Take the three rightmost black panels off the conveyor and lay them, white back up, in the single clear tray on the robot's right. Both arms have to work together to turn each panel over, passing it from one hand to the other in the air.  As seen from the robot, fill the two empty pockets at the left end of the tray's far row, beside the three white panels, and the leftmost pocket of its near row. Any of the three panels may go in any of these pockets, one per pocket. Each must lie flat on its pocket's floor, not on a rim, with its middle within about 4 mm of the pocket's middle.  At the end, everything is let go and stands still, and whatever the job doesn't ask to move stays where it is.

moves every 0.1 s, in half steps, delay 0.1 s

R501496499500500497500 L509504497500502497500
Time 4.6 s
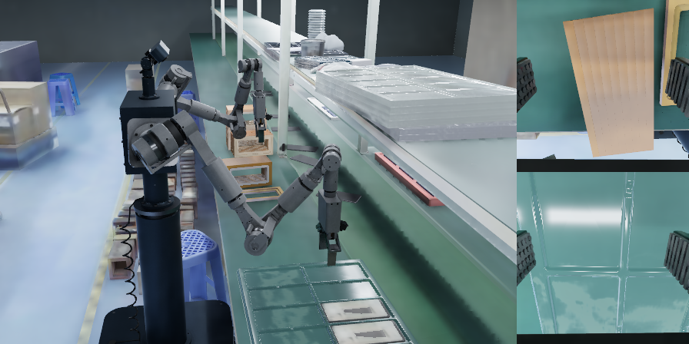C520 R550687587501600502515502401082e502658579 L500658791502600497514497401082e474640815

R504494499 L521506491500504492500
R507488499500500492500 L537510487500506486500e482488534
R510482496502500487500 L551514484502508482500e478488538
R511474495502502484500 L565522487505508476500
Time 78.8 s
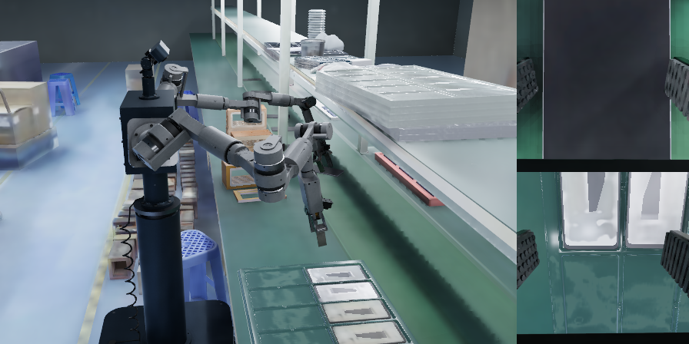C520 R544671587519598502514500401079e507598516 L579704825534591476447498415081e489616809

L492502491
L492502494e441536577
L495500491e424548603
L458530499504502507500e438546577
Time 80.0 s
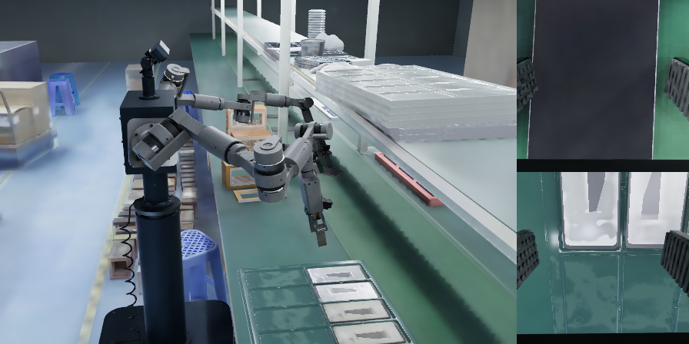C520 R544671587519598502514500401079e507598516 L579704822535591477448498415081e482619818

hold
hold
L500506500501500499500
L500512500503502497500
L499510501
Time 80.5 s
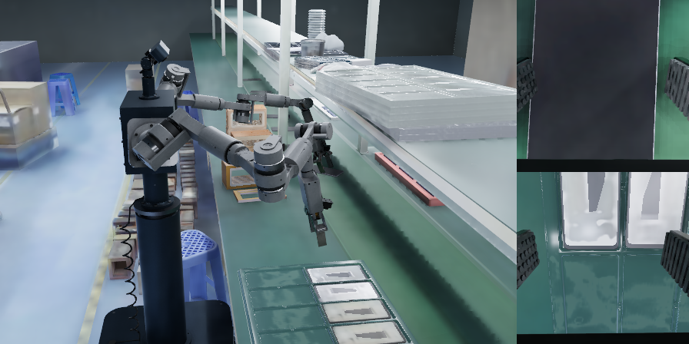C520 R544671587519598502514500401079e507598516 L580704821536590477447500415082e482619819

L499506501
L499504501
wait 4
L500504503501500501492
L499502501501500501492
L500502500500500500492
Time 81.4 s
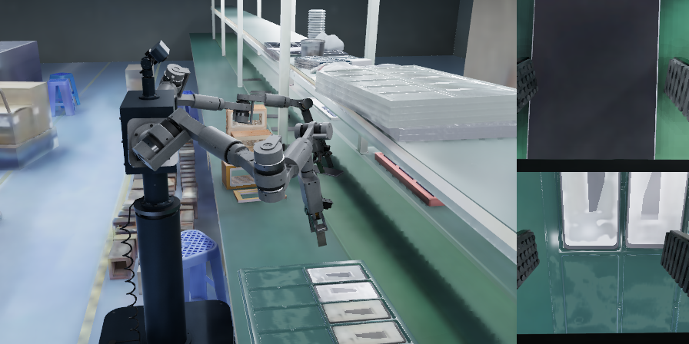C520 R544671587519598502514500401079e507598516 L580704821536591477447500415078e481619819

L498506507e499502501
L497504500
L500504506
hold
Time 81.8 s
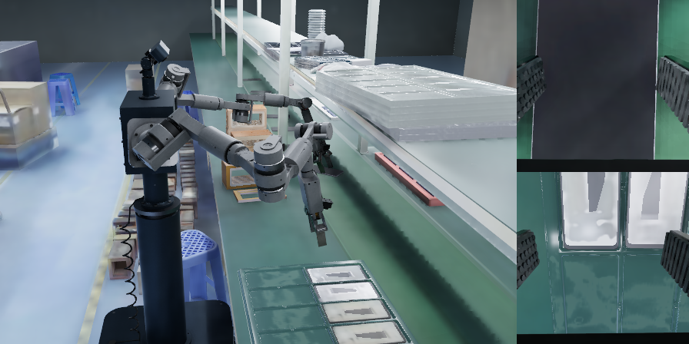C520 R544671587519598502514500401079e507598516 L579703822536591477447500415073e480619820

hold
hold
L500498500
L500494500
L499490501
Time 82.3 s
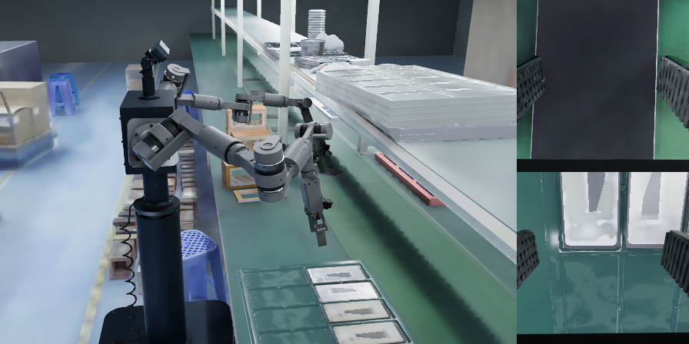C520 R544671587519598502514500401079e507598516 L579703822536591478447500415074e480619821

L499486501
L500490500
hold
hold
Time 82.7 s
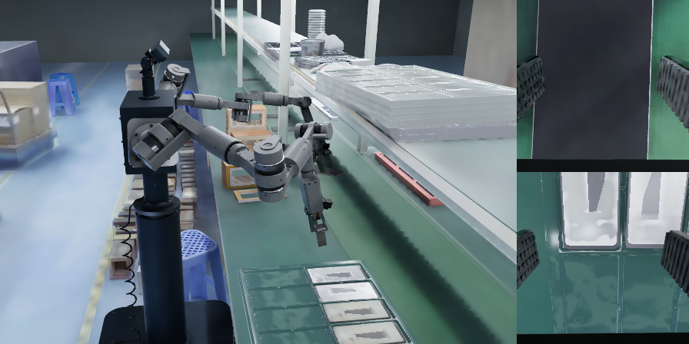C520 R544671587519598502514500401079e507598516 L579702821535591477447500415073e479619822

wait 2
L500494500
L499488501
L500482500500500500493
L501480501500500500493
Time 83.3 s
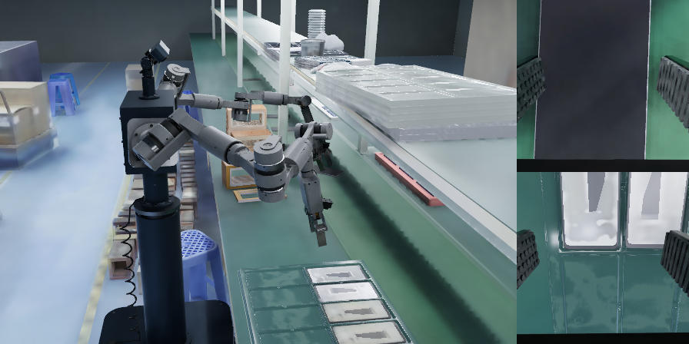C520 R544671587519598502514500401079e507598516 L578700821535591478447500415072e479618823

L501480501500500500495
L500482500
L500488500500500500516
L500492500500500500516
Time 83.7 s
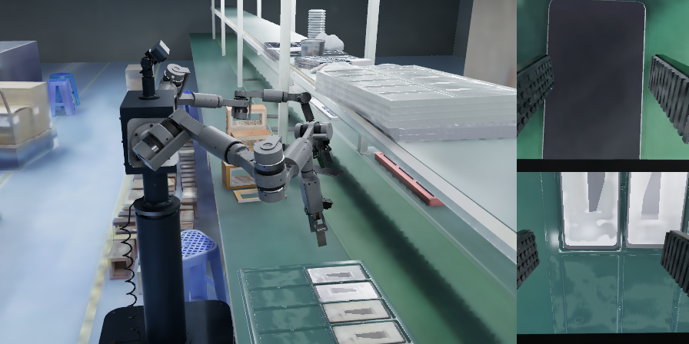C520 R544671587519598502514500401079e507598516 L579697822535591477447500415066e479616824

L500496500500500500513
hold
hold
hold
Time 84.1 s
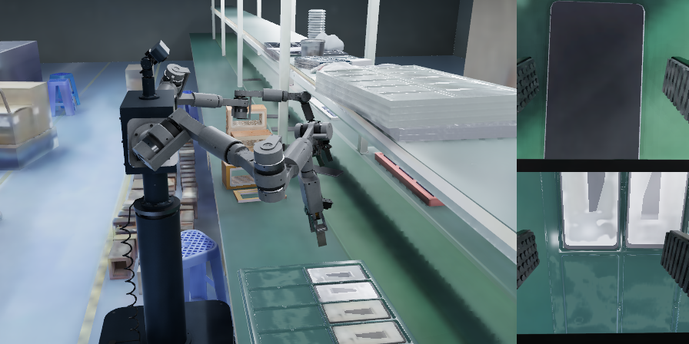C520 R544671587519598502514500401079e507598516 L579696822535591477447500415079e478616824

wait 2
L500506506501500499500
L501512510503500497500
L500516511506500497500
L498516510
L498508507
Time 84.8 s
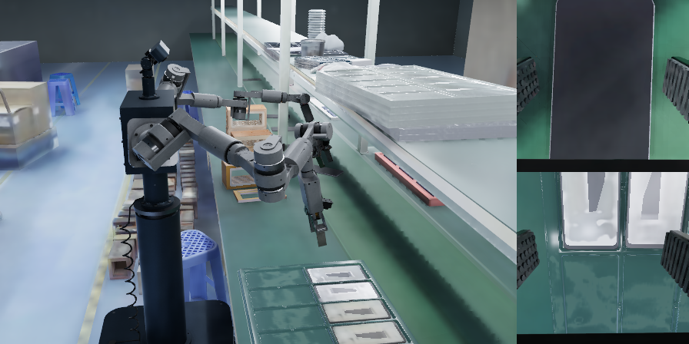C520 R544671587519598502514500401079e507598516 L579698823537591480447503415079e478617825

hold
hold
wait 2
L500500500499504496500
L501498501496506493500
